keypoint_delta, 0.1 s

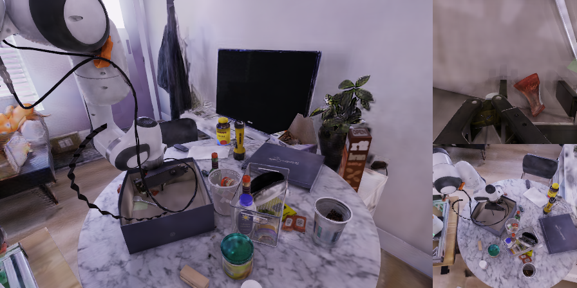R -280 553 689, -15 96 22, -81 0 -58, 60. Camera 571, -2 45 89, 100 4 0

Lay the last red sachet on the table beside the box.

R500501502496500497503500504
